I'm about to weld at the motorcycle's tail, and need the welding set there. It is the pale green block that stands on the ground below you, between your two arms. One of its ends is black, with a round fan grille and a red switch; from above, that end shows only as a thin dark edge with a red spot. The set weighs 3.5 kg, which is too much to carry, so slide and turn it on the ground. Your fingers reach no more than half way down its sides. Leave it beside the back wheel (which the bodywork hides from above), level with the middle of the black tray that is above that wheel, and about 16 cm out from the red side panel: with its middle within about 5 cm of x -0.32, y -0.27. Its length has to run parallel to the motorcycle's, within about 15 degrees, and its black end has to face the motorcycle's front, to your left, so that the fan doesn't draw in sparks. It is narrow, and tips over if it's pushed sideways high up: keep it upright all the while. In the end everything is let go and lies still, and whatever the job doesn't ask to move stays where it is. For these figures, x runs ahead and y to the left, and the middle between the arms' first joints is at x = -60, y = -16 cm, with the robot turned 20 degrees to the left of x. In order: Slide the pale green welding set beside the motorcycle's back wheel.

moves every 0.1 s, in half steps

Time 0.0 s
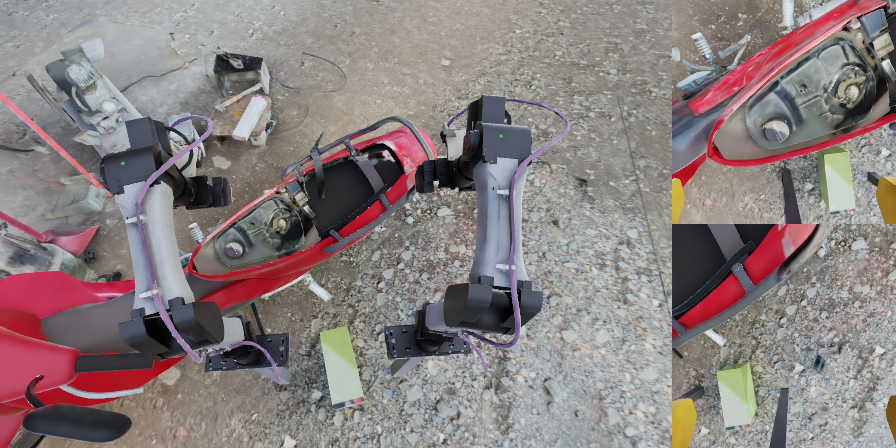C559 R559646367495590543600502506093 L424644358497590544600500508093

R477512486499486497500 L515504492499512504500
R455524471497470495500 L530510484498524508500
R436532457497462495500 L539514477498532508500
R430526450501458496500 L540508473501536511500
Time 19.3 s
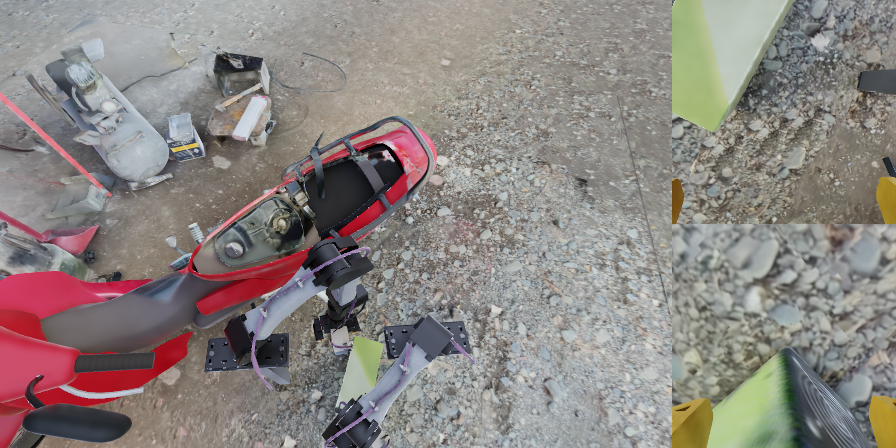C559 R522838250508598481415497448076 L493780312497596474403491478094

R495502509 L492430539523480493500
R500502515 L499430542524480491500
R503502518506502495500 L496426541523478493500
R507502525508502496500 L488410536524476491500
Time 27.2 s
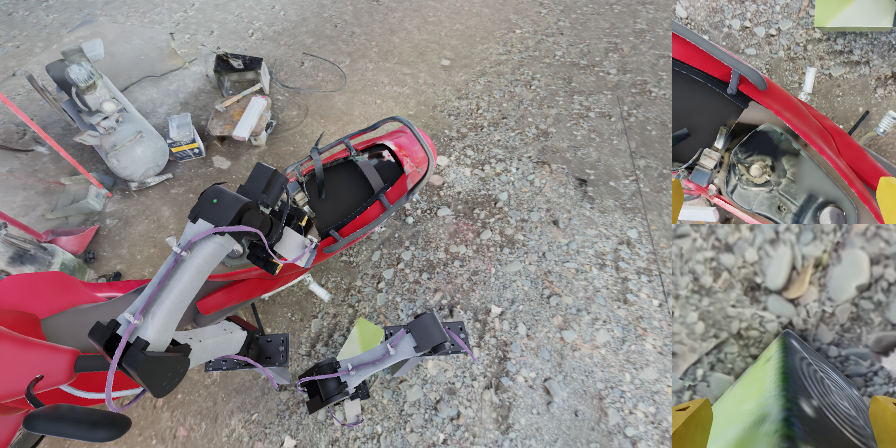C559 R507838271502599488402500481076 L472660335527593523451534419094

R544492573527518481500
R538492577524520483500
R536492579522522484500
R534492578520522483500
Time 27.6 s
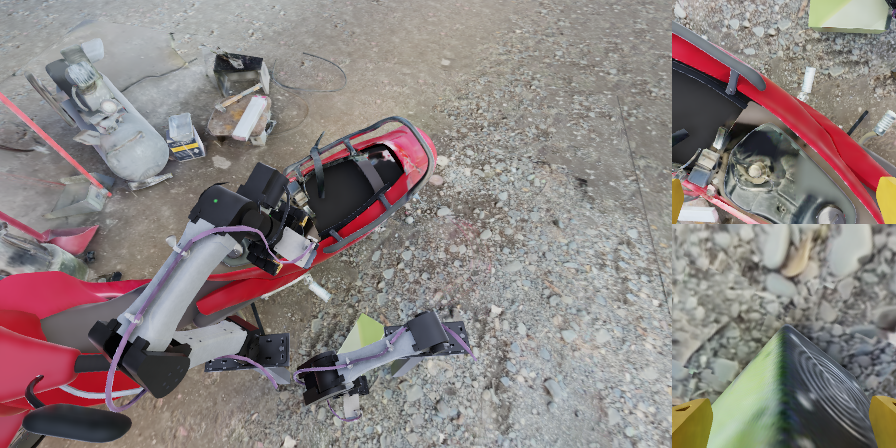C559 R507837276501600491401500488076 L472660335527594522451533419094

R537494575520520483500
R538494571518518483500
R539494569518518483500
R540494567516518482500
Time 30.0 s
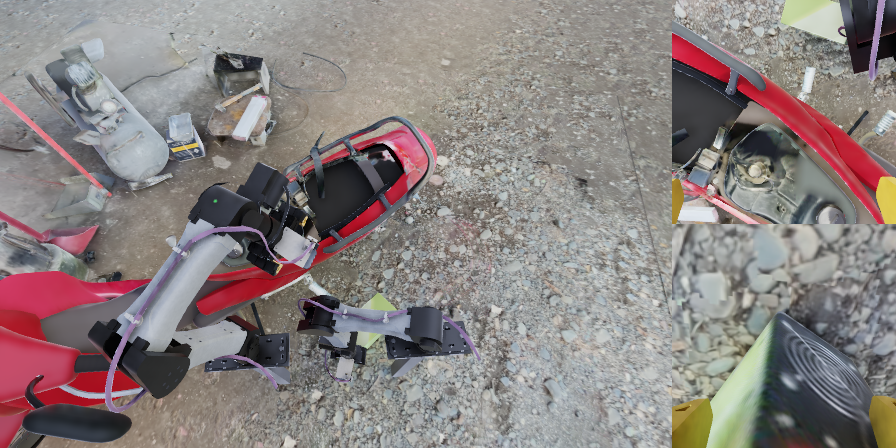C559 R506836304500600496402501519076 L472660335527594523451534419094

R560496530508512475500
R558496523508508475500
R557496518508506475500
R556496516508506475500
R556496516508506475500
R556496516508506475500
R558496516508506475500
R555496518508506475500
R559494525510510474500
R562494535513514473500
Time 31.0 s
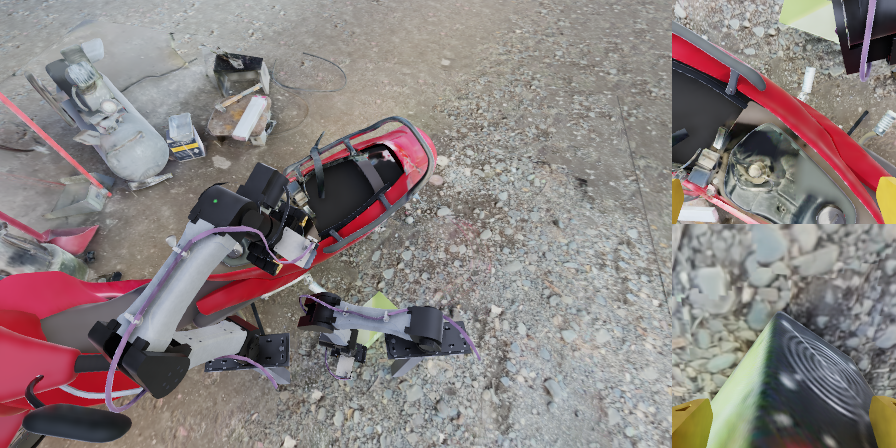C559 R506836306500600496402501521076 L472660335527594523451534419094

R568490545515518471500
R570488552518520470500
R571488554519520468500
R571486554519518468500
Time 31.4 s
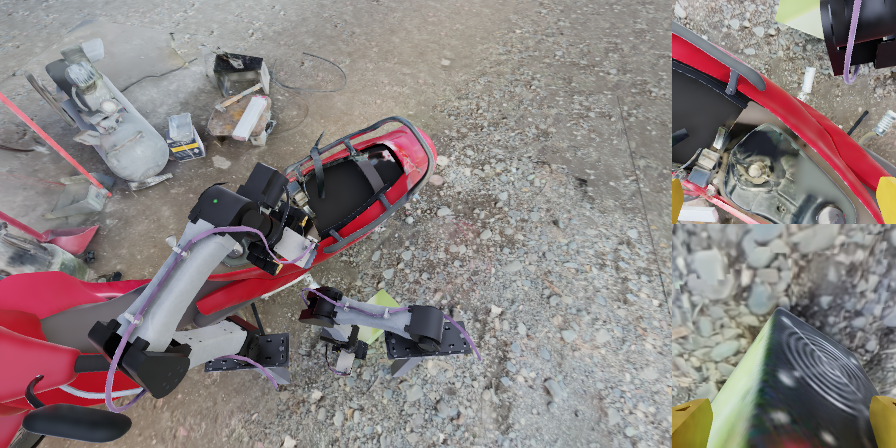C559 R508835310502600499404502527076 L472660335527594523451534419094

R570486552515516471500
R570486552514514471500
R568488549513514473500
R568488549513512473500
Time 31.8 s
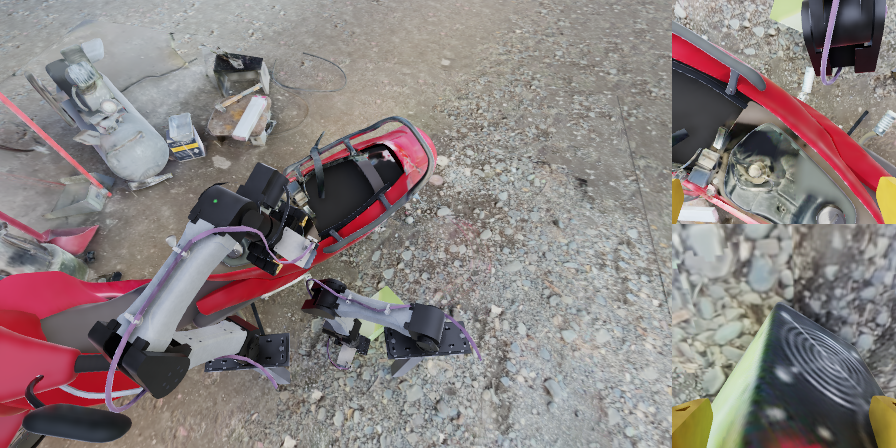C559 R510835316504600502406503533076 L472660335527594523451534419094

R567486546510510474500
R565486546510508474500
R565486546510508476500
R563486545512506476500
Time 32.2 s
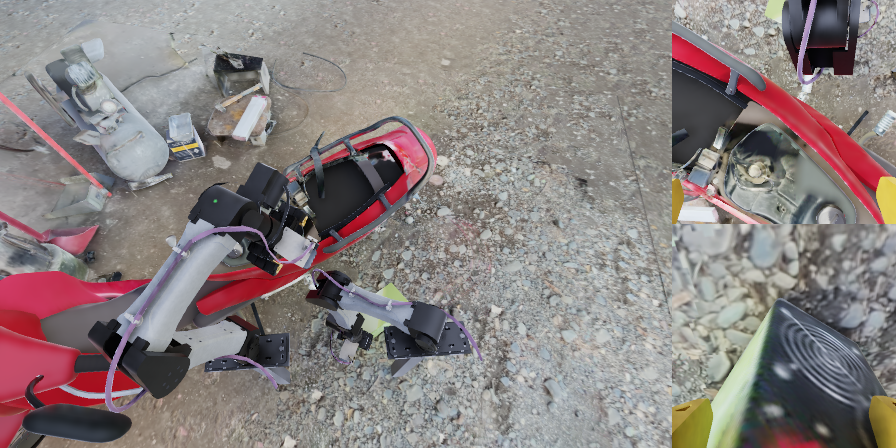C559 R513835320506600503407504536076 L472660335527594523451534419094

R561486545512506476500
R557486545511506478500
R549488537509506480500
R547488538510506480500
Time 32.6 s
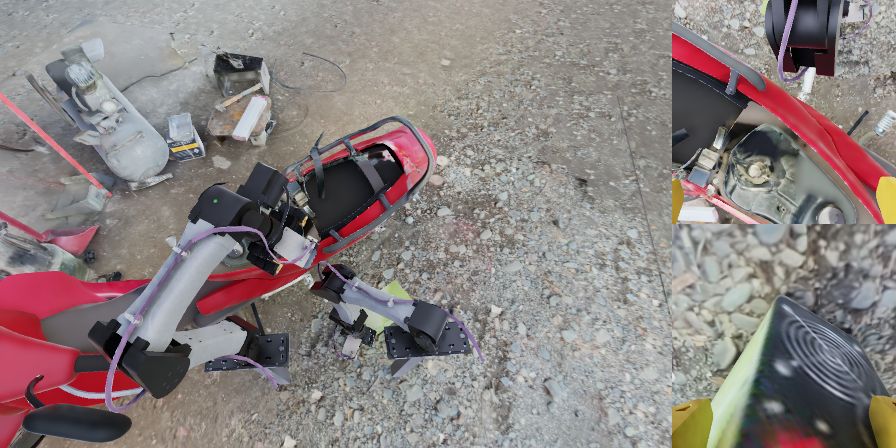C559 R516834324507600504408505538076 L472660335527594523451534419094

R543488537510506482500
R542488539510506482500
R542488539510508482500
R542486539510510482500
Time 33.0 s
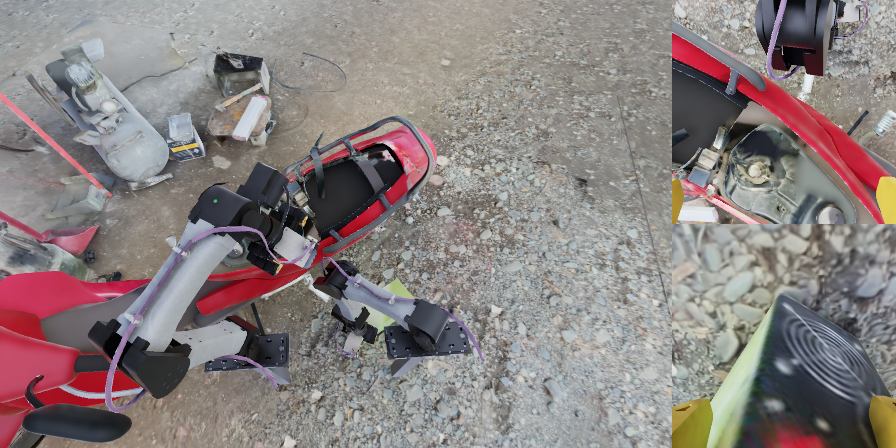C559 R518834326508600505408506539076 L472660335527594523451534419094

R542488539509510484500
R539488536509510484500
R536488532509508484500
R531488527509506484500
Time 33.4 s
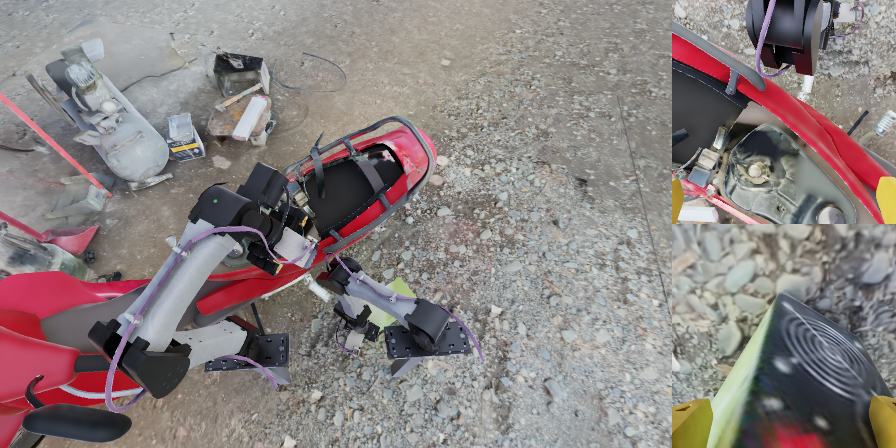C559 R520834328509599505409506541076 L472660335527594523451534419094

R528488524507504483500
R528488524507506483500
R528488524507506483500
R529488522507506485500
R528488524507506485500
R529488522507506483500
R515490513504502493500
R501492503500500500500
R497474491
R494456479
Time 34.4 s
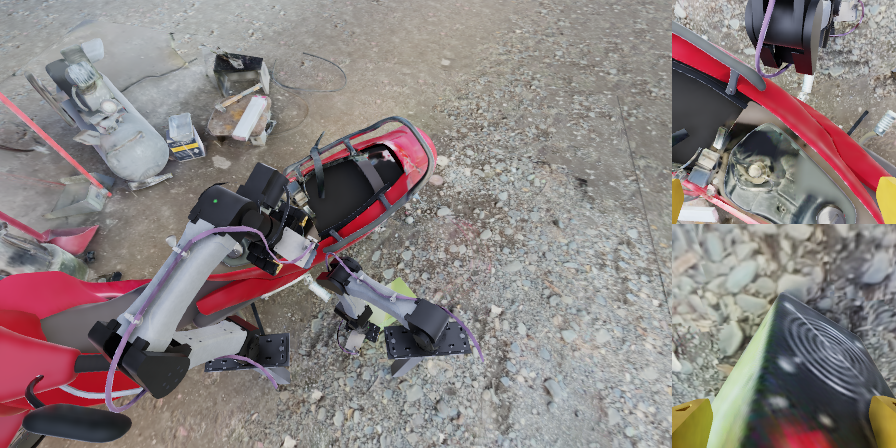C559 R521833327509599505409506542076 L472660335527594523451533419094

R491422482
R477402499
R446384518508502509509
R424380528510502514509
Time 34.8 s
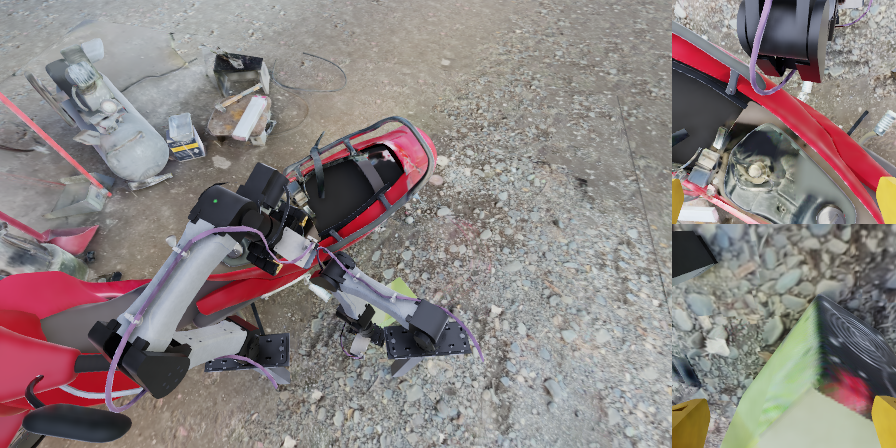C559 R524817321514599502410512541081 L472660335527594523451533419094

R410382518510500514512
R412386506507502511507
R434424502505502506500
R464458501
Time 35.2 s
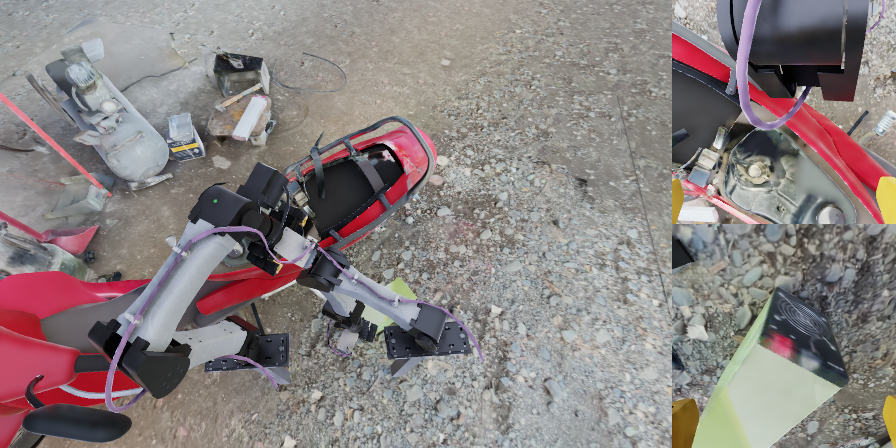C559 R512802322508599507408504540090 L472660335527594523451533419094

R492486499499506497500
R504492499497504495500
R500492500
R497492501
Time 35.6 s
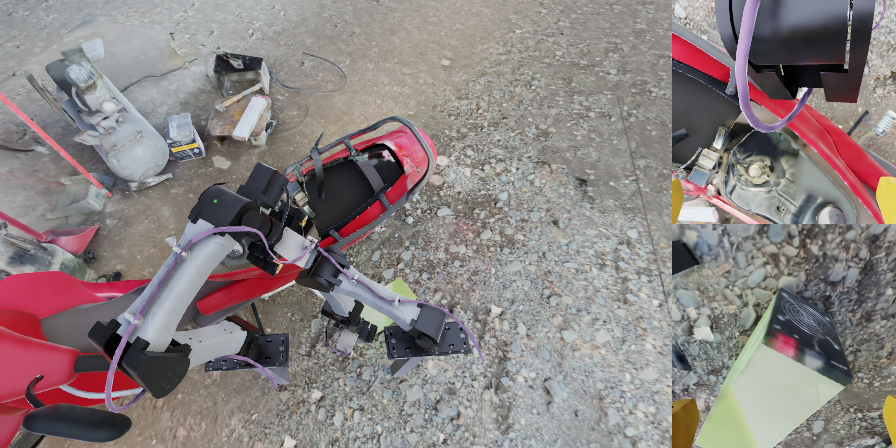C559 R513802321510599506410507542090 L472660335527594523451533419094

R492494506
R487494507
R487496507
R490498505
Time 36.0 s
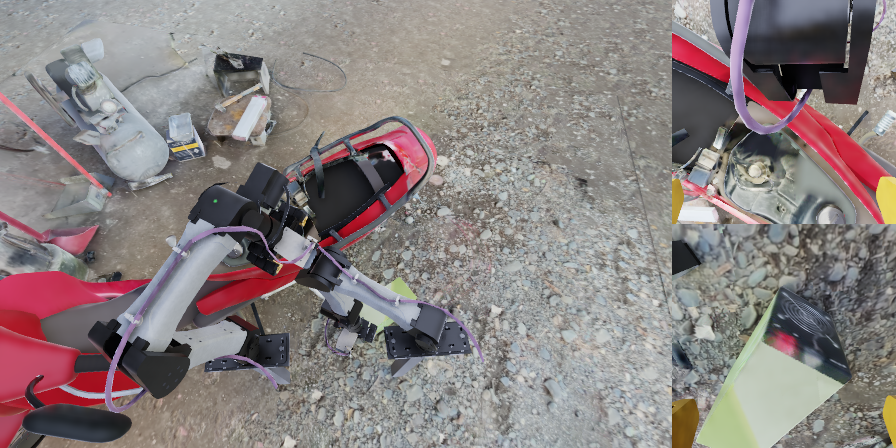C559 R513801322510599506410507542090 L472660335527594523451533419094

R495500503
R497502501
R497500503
R497500503
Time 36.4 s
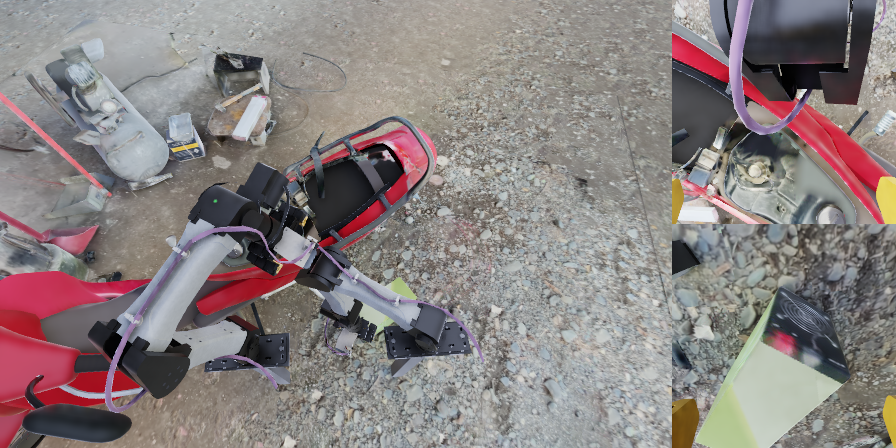C559 R512801322510599506410507542090 L472660335527594523451533419094

R496500501
R496502501
R496502501
R497500501
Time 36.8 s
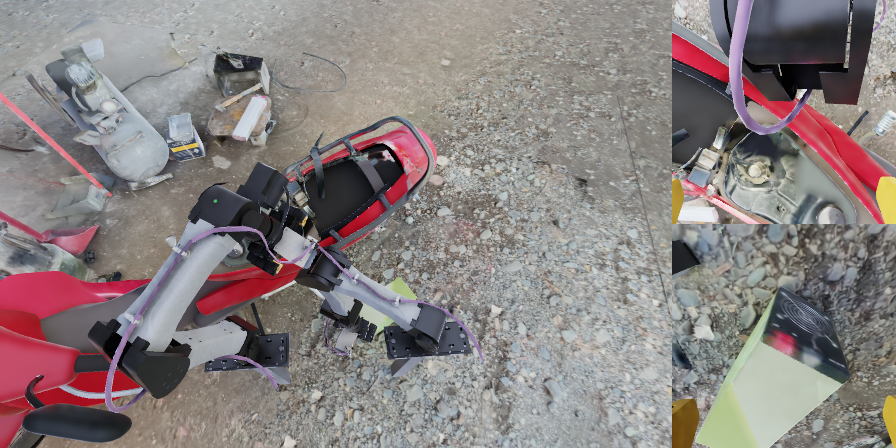C559 R512801322510599506410507542090 L472660335527594523451533419094

R497500501
R497500501
R497502501
hold
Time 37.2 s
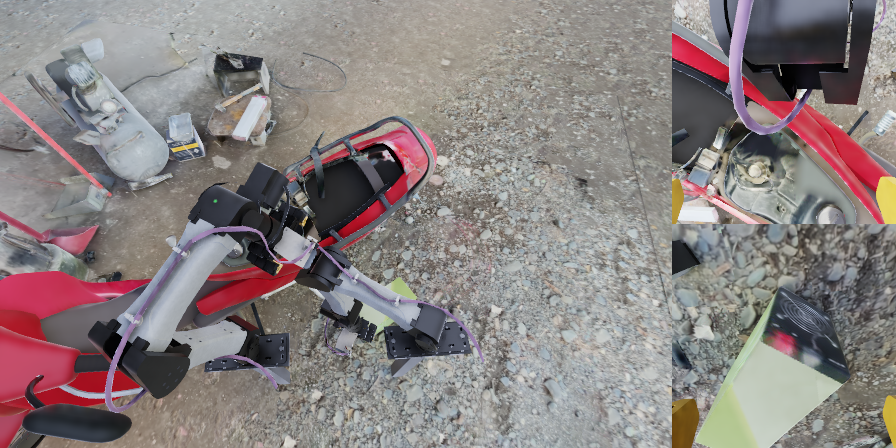C559 R512801322510599506410507542090 L472660335527594523451533419094

hold
hold
hold
hold
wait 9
done
